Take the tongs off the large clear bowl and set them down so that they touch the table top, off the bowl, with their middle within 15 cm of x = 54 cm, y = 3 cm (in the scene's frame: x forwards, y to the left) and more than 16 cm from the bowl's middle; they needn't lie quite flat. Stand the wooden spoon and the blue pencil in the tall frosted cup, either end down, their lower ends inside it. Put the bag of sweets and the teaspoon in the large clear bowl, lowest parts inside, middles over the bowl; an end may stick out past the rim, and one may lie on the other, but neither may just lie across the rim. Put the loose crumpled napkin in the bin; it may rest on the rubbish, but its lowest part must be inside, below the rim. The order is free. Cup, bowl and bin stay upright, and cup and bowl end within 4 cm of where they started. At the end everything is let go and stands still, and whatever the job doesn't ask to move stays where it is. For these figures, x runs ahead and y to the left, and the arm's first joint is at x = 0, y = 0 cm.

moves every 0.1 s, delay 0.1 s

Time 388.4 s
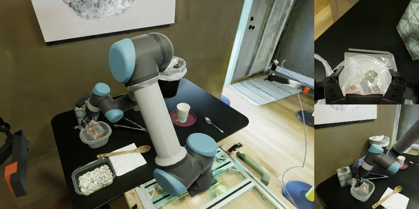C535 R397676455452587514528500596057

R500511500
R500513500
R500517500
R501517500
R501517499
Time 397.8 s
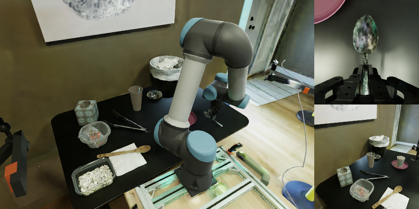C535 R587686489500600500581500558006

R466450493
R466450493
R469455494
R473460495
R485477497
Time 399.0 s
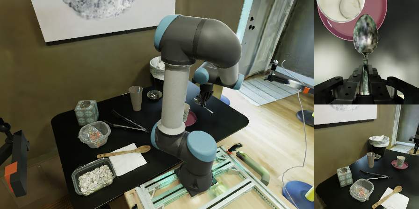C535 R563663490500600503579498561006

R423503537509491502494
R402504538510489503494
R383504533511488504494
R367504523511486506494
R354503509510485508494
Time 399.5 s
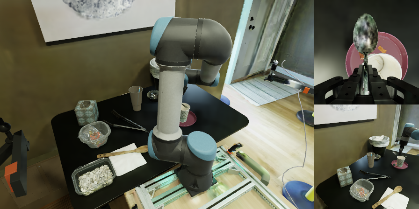C535 R520664504493598517568492573006

R346502493509484510494
R342502474508483511494
R400501478505489508494
R403501466504489508494
R397500453503488510494
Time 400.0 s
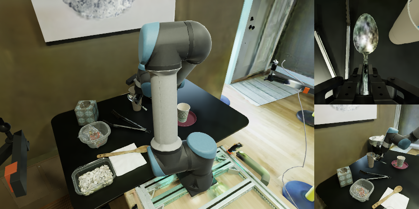C535 R457665493473593524551493586006

R409500456502489508494
R420499451501490508494
R420499442500490508494
R401499421500487511494
R424499430499489509494
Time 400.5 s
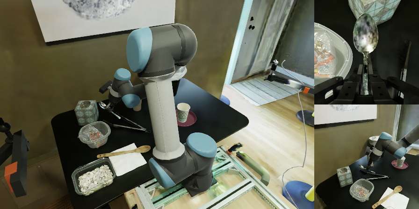C535 R416665466456588518535498594006

R445500443499491507494
R468500464499494504494
R486500484500498502494
R496499497
hold
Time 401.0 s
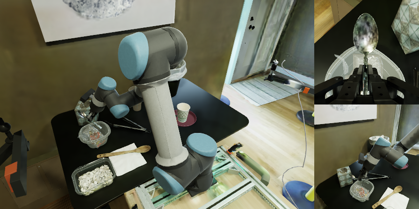C535 R405664454451586515529500596006

hold
hold
R499507499
R500513500
R500517500
R500517500
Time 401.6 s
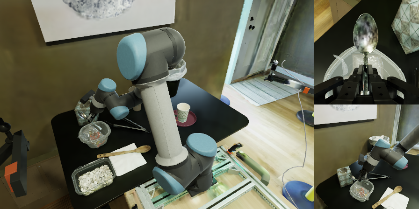C535 R405668454451586515529500596006

R500517499
R501518499
R501518499
R501517499
R501516499
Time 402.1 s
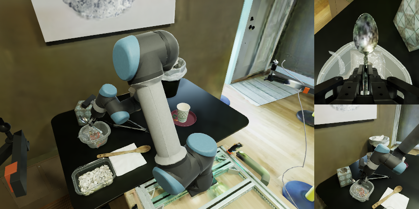C535 R405676454450585515529500596006

R501517499
R501518499
R501518499
R502518499
R501518499
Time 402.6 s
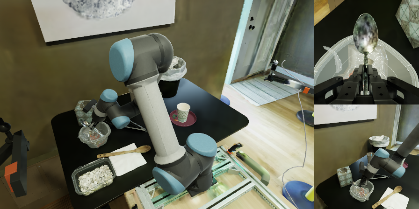C535 R405682454450585515529500596006

R501518499
R501516499
R501512500
R501509500
R501505500500500500520
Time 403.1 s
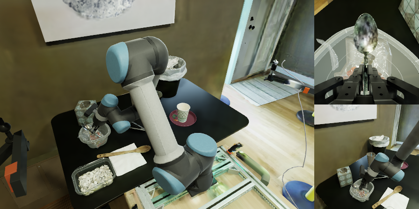C535 R405688454451586515529500596006

R501502500500500500520
R501501500500500500520
R501501500500500500510
hold
hold
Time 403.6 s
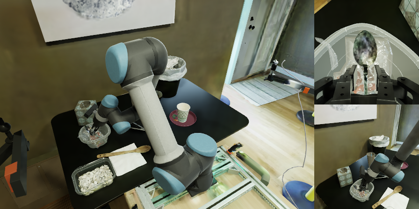C535 R405689454450585515529500596026

hold
hold
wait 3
R503484499
R506468498
R515456490499496496516
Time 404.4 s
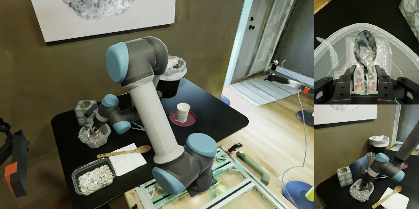C535 R407682453451586515529500596026

R523457484499493492516
R532460476500489488516
R535463474500488487500
R533468474500488488500
R529471476500489489500
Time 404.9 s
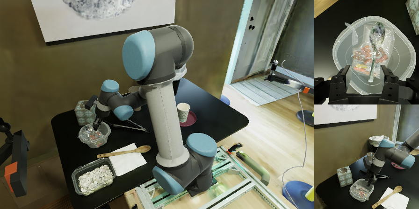C535 R419667443464593507514498599042

R517483486501493494500
R507492494500497497500
hold
hold
hold
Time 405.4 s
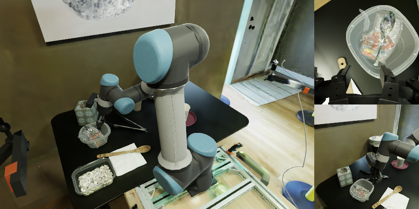C535 R424663440469595505508497600042

hold
R508515492501495494500
R529548475501484482500
R550575460499473470500
R550567462498473472500
R528535479498485485500
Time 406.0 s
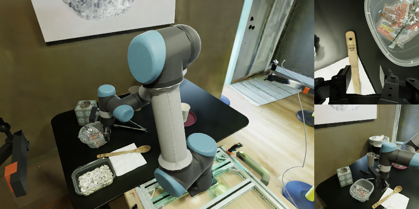C535 R438685428498600500479500598042

R508509494500495496500
hold
hold
hold
hold
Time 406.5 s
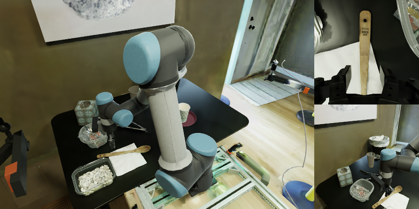C535 R439686428500600500477500597042

R500507499
R500513499
R500517499
R500517499500501500500
R501517499
R501514499
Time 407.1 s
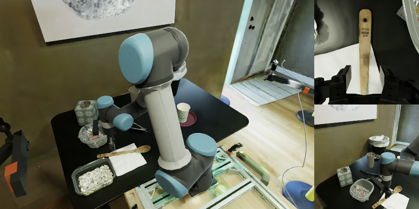C535 R439693428500600500478500597042

R501513499
R500514499
R500517499
R500517499
R501517499500501500500
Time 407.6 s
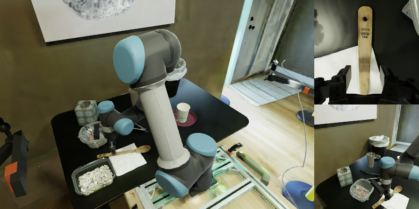C535 R439699427500600500478500597042

R501513499
R500511499
R500508499
R500507499
R500504499
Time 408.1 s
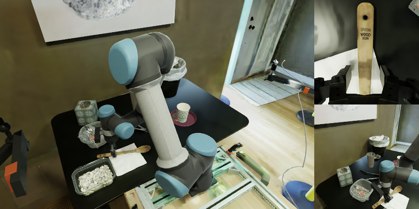C535 R439704427500600500478500598042

R500502499500500500460
R500501500500500500460
R500501500500500500460
R500501500500500500474
R500500500500500500481
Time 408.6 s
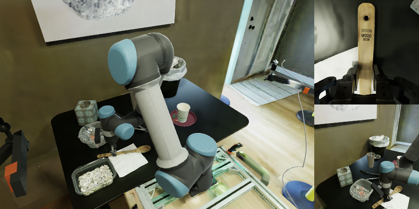C535 R439704427500600500478500598019

R500500500500500500481
R500500500500500500481
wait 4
R501485506
R501470511
R500458520
R500458524
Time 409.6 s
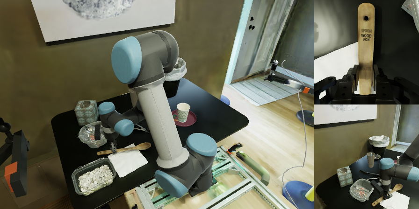C535 R440694431500600500478500598019

R499472518
R499487509
R499498502
R499498502
R499498502
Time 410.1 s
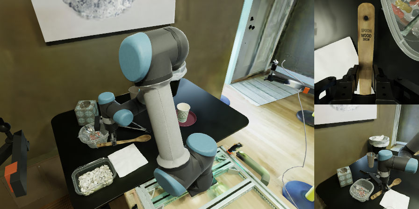C535 R440689434500600500478500598019

hold
hold
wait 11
R510487495
R520475491
R527459498499501503490
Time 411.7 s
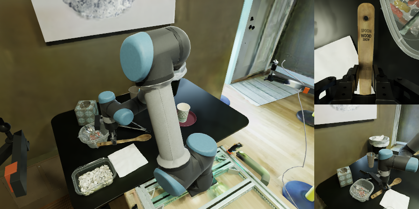C535 R444683433499600500478500598019

R526454509499503507490
R518456529498504512490
R510462541498505515490
R504467550498506517490
R503466550498506518490
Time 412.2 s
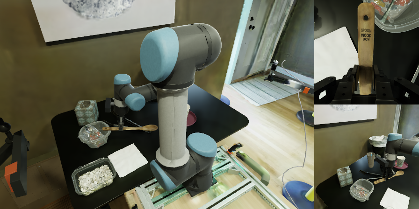C535 R450666446481598498485499599019

R502467551498506518490
R502466552498506517490
R502466553499507517490
R503466552500507517490
R503466552500507518490
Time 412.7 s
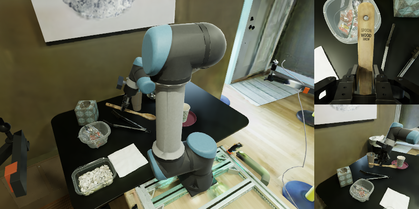C535 R451648473452588501497498600019

R503466552500507518490
R503467553501508518490
R503467552501508517490
R503467552501509517490
R502467553502509517490
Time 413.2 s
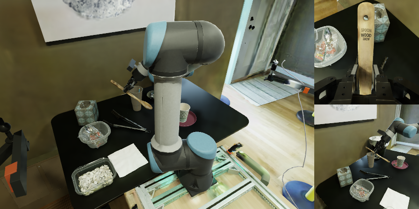C535 R452633494432573508509497600019

R502468553502510517490
R503467554502510517490
R503467553502510518490
R503467553503510518490
R503468553503510518490
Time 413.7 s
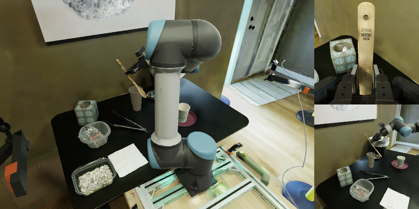C535 R453617519417550523525497597019

R504467554503511517490
R503471548502510516490
R502475542502509514490
R501494524501505508490
R500509511500502503490
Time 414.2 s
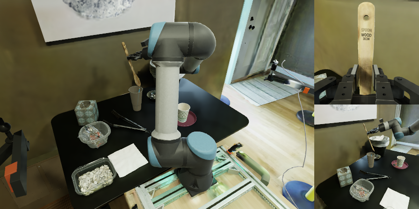C535 R454604539412529538539500592019

R500520500
R499520500
R499520500
R499521500
R499521500
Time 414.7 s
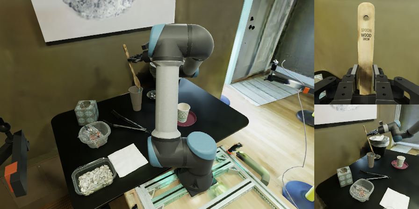C535 R454612539412529538539500592019

R498521499
R498521499
R498521499
R498521499
R498521499
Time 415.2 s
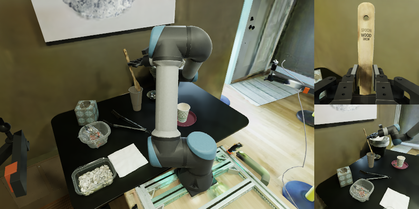C535 R454618540412529538539500592019

R498522499
R498522499
R498522499
R498521499
R498521499
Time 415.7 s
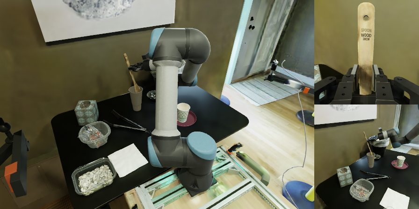C535 R454626540412529538539500592019

R497521498
R497521498
R497521498
R498521499
R498522498
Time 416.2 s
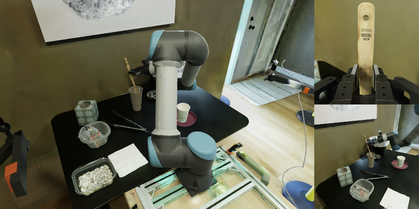C535 R453633540412529538539500592019

R498522498
R498521498
R497521499
R497521499
R497521499
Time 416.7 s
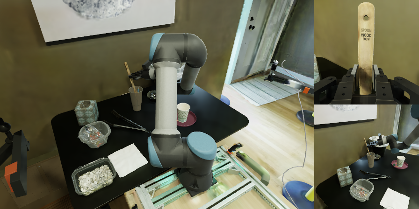C535 R453642540412529538539500592019

R498520498
R498520499
R498520499
R497520499
R497519499
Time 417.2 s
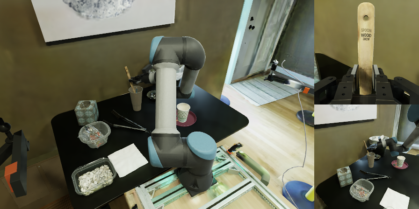C535 R453649540412529538539500592019

R498517499
R498516499
R498512499
R498510499
R499506499500500500517
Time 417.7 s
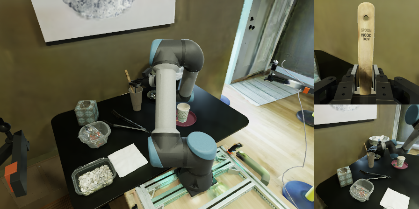C535 R453654540412529538539500592019

R499505499500500500517
R498503499499500500517
R498503499499500500510
R499503499
R499502499
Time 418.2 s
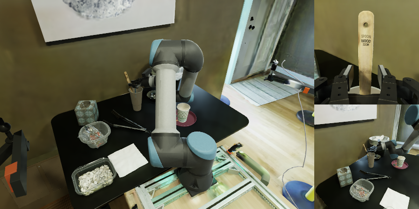C535 R452654540412529538539500592036

hold
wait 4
R511491495
R521482491
R533469486
R537464485
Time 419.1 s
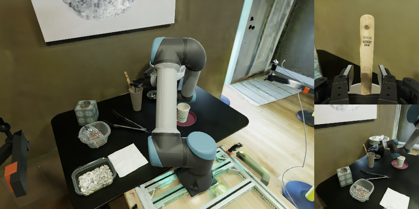C535 R460648536412529537539501592036

R535464485
R531468488
R518481493
R508490497
R501498500
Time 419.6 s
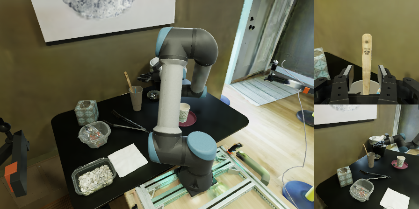C535 R469639532412529537539501592036

R501498500
hold
R500498500
hold
hold
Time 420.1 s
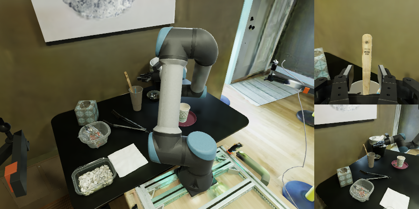C535 R469639532412529538539501592036

hold
hold
hold
hold
hold
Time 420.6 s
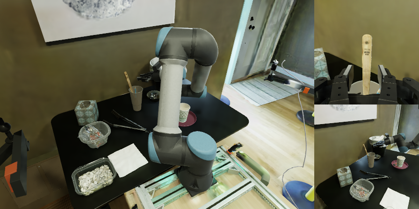C535 R469638532412529538539501592036

hold
hold
hold
hold
hold
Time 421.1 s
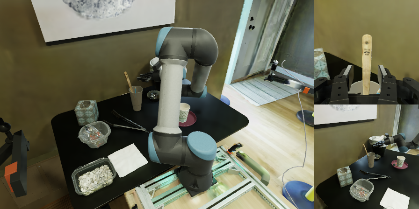C535 R469638532412529538539501592036

done
